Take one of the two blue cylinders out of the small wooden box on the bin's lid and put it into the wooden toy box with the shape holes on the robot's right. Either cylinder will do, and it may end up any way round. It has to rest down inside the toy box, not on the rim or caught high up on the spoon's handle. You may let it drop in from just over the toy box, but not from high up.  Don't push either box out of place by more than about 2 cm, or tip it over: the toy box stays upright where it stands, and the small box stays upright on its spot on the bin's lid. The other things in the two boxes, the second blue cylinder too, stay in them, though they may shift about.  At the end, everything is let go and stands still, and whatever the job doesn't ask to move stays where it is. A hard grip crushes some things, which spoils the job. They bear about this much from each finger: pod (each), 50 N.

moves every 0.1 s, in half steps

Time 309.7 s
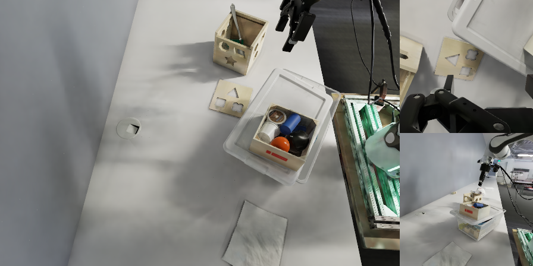C564 R555618376483597482502482402088e675534341

R502500490498516500460
R504500480497532497460
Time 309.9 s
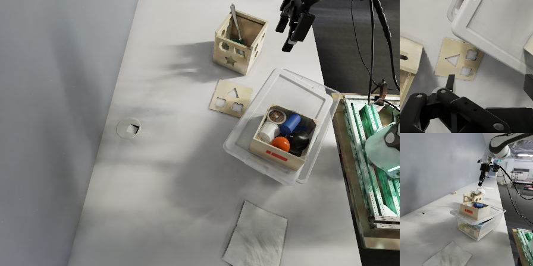C564 R555619375484597482499481402080e675534341

R509498467495544497460
R512496456494550499464
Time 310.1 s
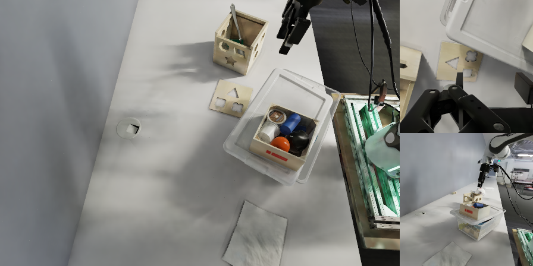C564 R555619373484597482489480403062e676534340

R517494451494554501473
R520492447492556500482
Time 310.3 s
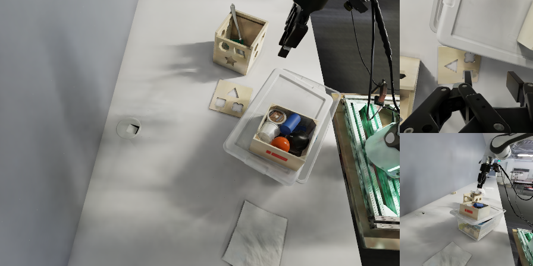C564 R556619370483597483476479405044e678534339

R522492446492558500491
R522494446492558500500
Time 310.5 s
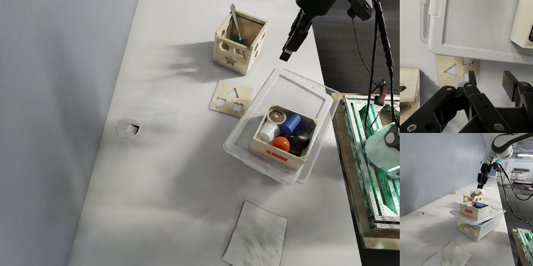C564 R557619366482597484463478410039e681535337

R522496446492558500500
R522498448492558500500
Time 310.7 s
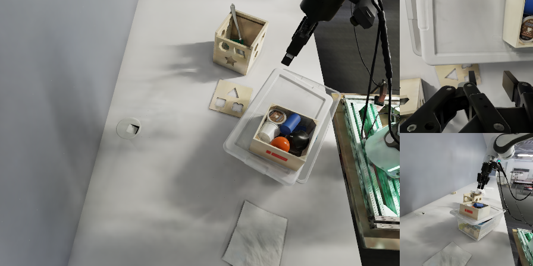C564 R558619361481597485451477416039e684536335

R522498448492558500500
R520498449494558501500
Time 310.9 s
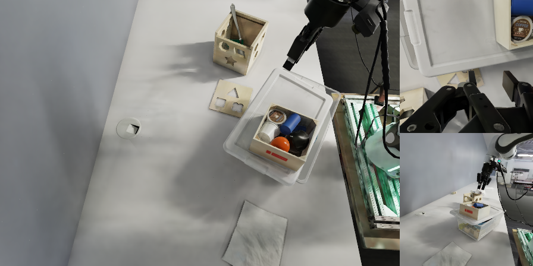C564 R559619357480597486439476424039e687536333

R520498449494558501500
R520500449494558501500
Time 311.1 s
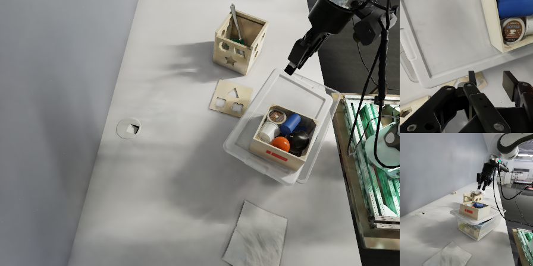C564 R560619353479597487429476434039e689537331

R521502451492558500500
R521502451492558500500
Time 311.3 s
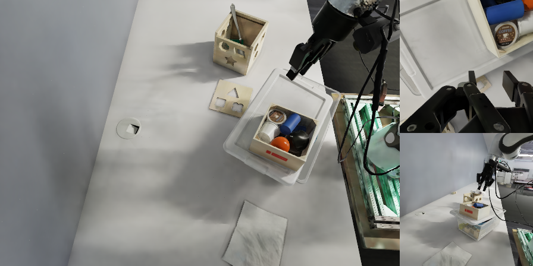C564 R561619349478597488421475444039e691538328

R521504453492558500500
R519504453494558501500
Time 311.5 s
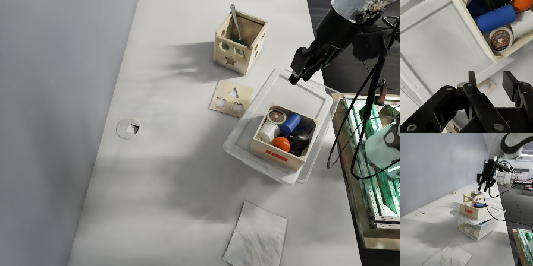C564 R562620346477597490414475456039e693539326

R519506453494558501500
R519508453494558501500
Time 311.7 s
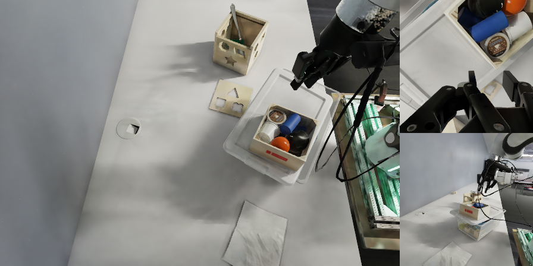C564 R563620342477597491408475469039e695540324

R516510456494558501500
R515512460494558501500
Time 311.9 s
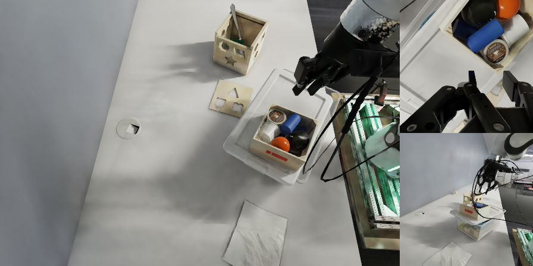C564 R564621338477597493405476482039e697541321

R514514464494558501500
R511516468492558500500
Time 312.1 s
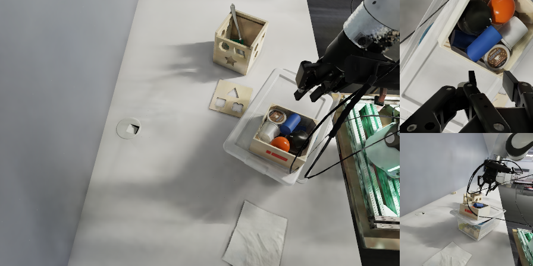C564 R565622335477597494403476496039e698542319

R509510479494542501500
R505510485496542501500
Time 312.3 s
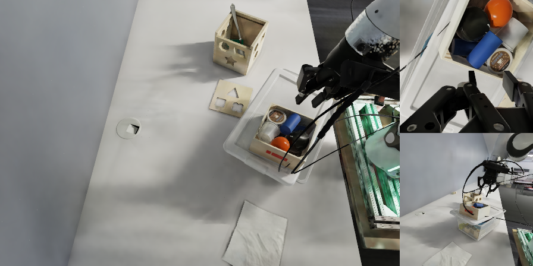C564 R566624333477597496403477506039e699543317

R505510487494542501500
R503508488496538501500
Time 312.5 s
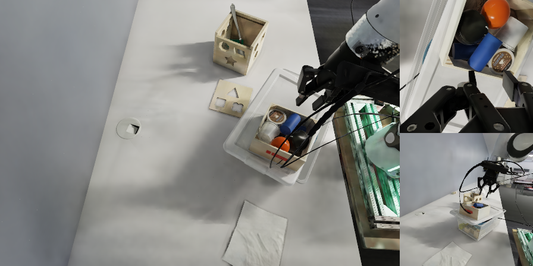C564 R566624331477597496404478515039e699543315

R503510488496538501500
R502510490496542501500
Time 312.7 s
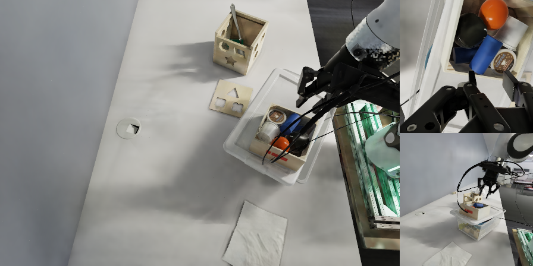C564 R566625330478597497405479524039e699543314

R502508492496538501500
R501508494496542501500
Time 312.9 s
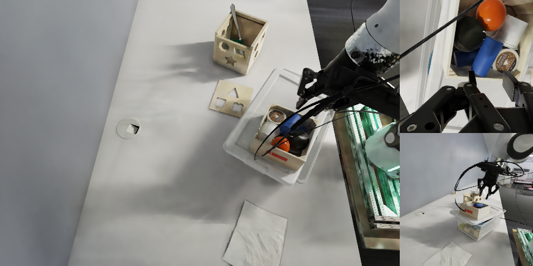C564 R566626329478598498408480532039e698544312

R501510494494548501500
R501508496494554499500
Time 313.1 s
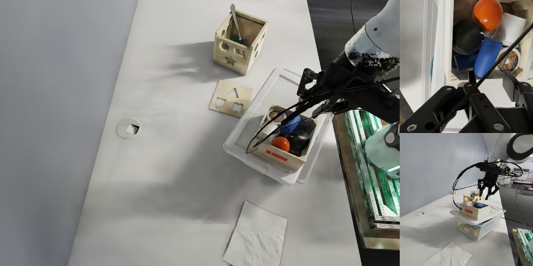C564 R566627329479598499412481543039e698544311

R501508496492556498500
R500504498494542499500
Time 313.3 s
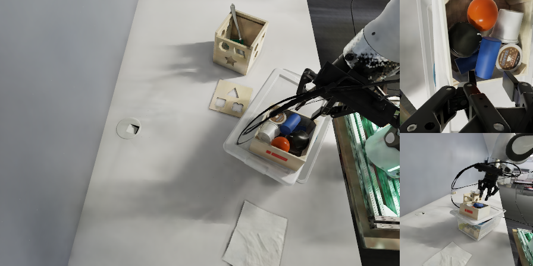C564 R566628329479598501418482554039e697544309

R500498500496526501500
R500494500498514502500
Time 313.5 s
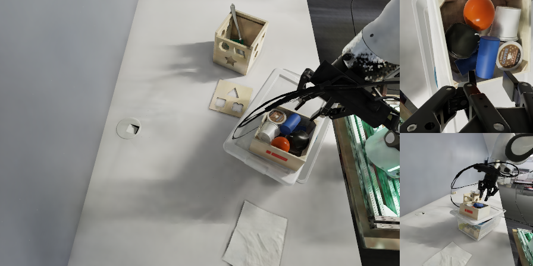C564 R566628329480598501421483558039e697544308

R500494498498510502500
R501494496500508502500
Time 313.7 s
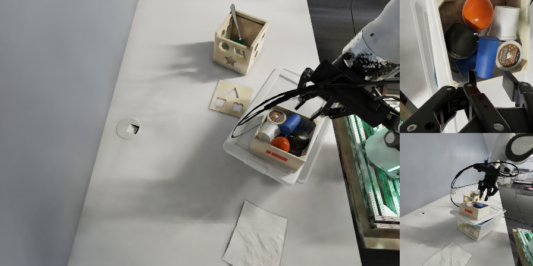C564 R566628329479598501421483559039e697545308

R501494496500506502500
R500494498
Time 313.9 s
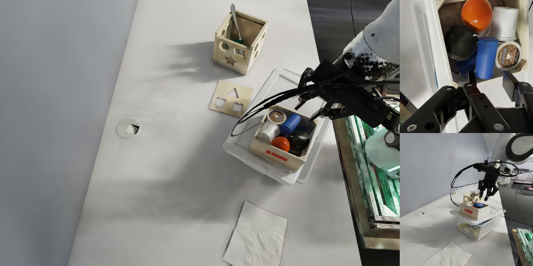C564 R566628329479598501422482560039e697545307

R502496500
hold
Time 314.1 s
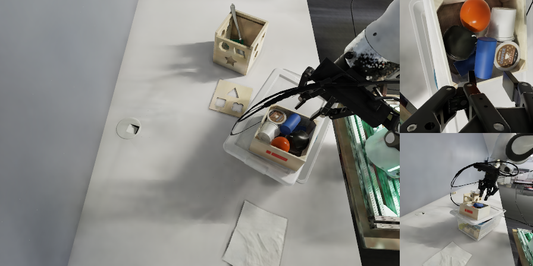C564 R566627329478598502423482561039e698545306

hold
R504502499
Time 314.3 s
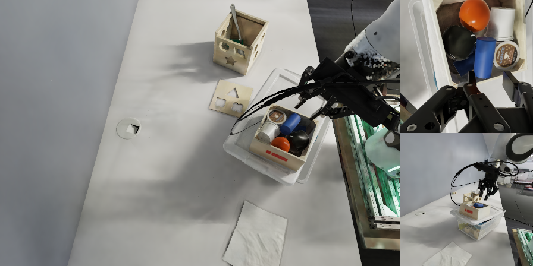C564 R566627329478598502423482561039e698545306

R502502498
hold
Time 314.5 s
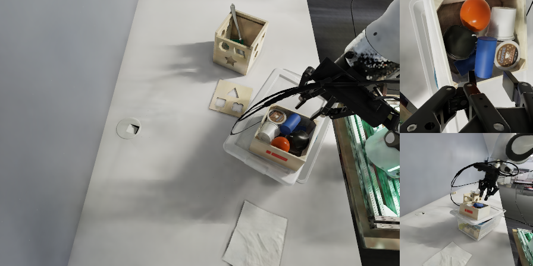C564 R566627329478598502423482561039e698545306

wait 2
R496514499
R490528498498496500500
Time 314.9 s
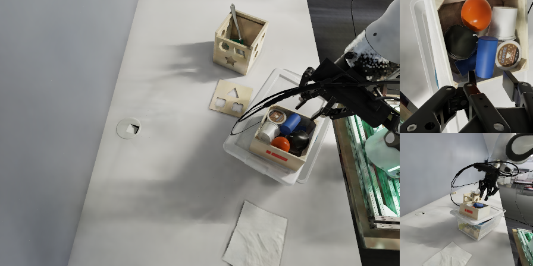C564 R567628329479598501423482561039e698545306

R484540498
R479546501500494500500
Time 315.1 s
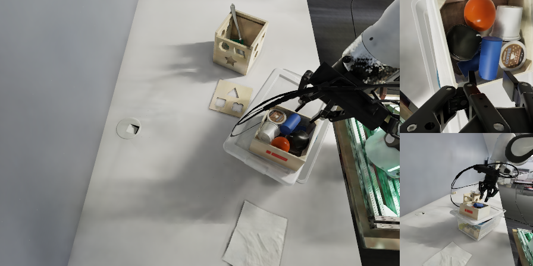C564 R567630328480598501423483561039e697545306

R475542503500494502500
R477538503500494502500
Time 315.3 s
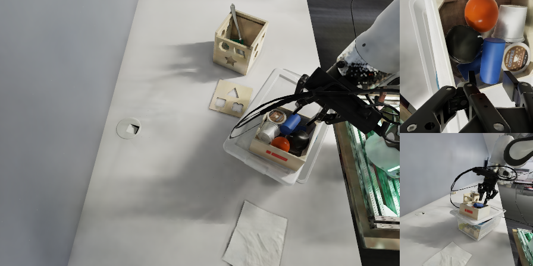C564 R566633328480598501423484561039e695544307

R479532503499494504500
R479528503501494504500
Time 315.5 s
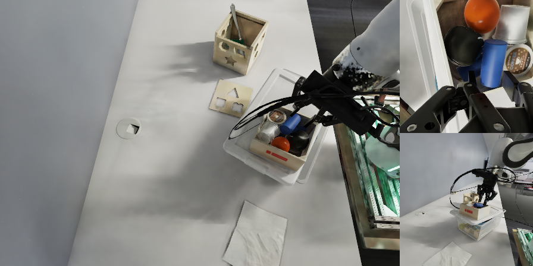C564 R566635328481598501423484561039e693543308

R481522504501494504500
R483522502501494504500
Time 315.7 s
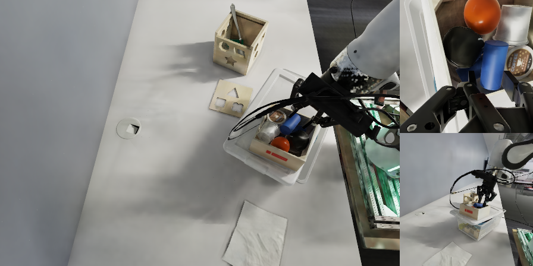C564 R565637328481598501422484561039e692543308

R483522504501494504500
R483520504501494504500
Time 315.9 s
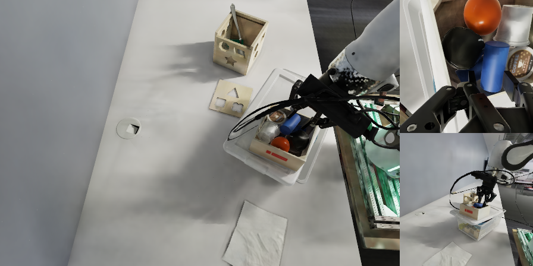C564 R565638328480598501423484561039e692542308

R485518505501494504500
R487514503502494502500
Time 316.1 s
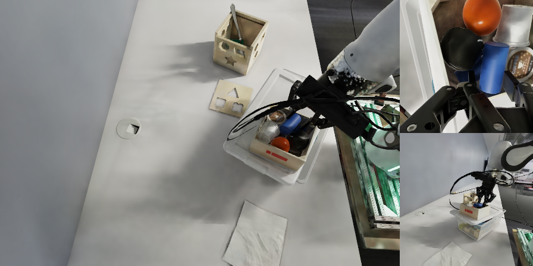C564 R564639328480598501423484561040e691542308

R487510503500494502500
R487508503502494502500
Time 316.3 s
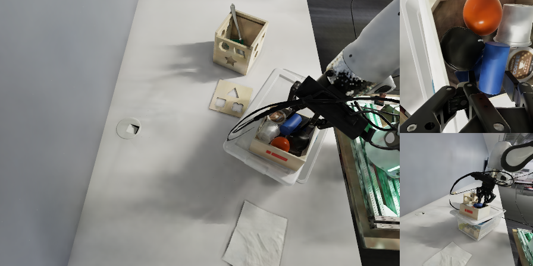C564 R565639328481598501423484561040e691542308

R487506503501494504500
R487506501501494504500
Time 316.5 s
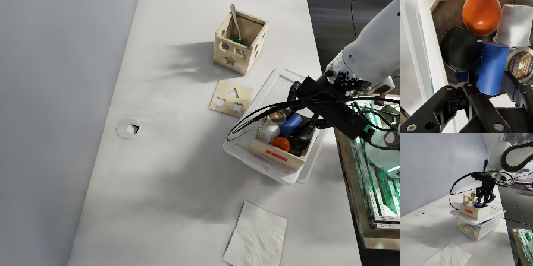C564 R564639328480598501422483561040e691542308

R489506502500494502500
R494504501
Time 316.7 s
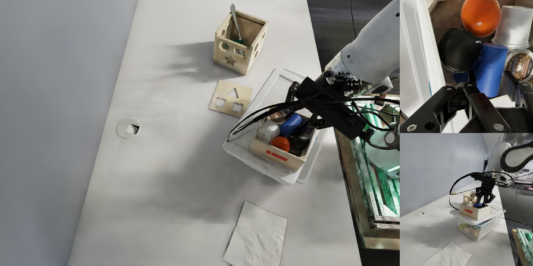C564 R563640328479598501421483559040e690541309

R496502501
R498500502500500502461
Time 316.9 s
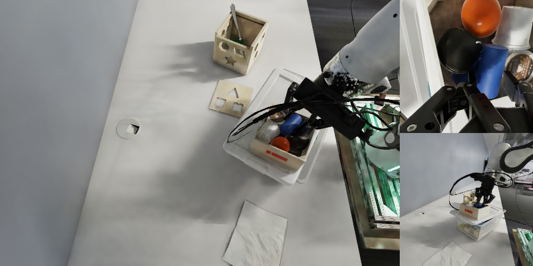C564 R563640329479598501421483559038e689541309

R498496500500500502461
R500498500500500500464
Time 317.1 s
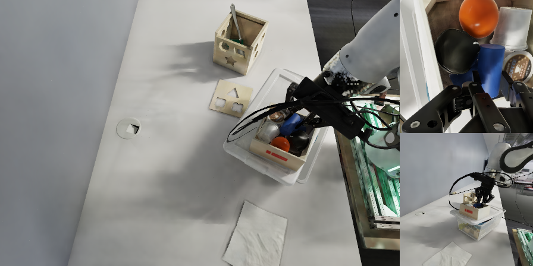C564 R562640329479598501421482559030e689541309

R502500498500500500471
R502500498500500500471
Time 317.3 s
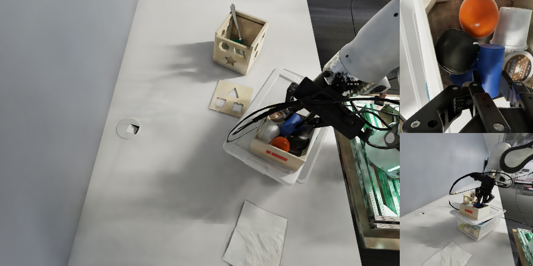C564 R562640329479598501421482559029e689541309

R502500498500500500471
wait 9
R502490498
R502480498
R502452498
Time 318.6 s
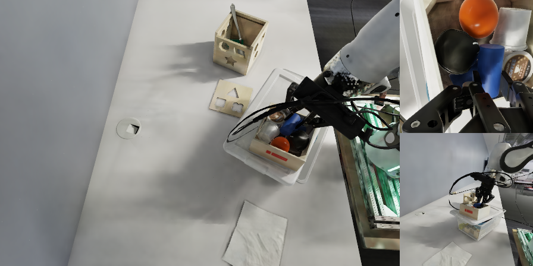C564 R563639329478598501421482559029e690541309

R504426499
R492400527501490496490
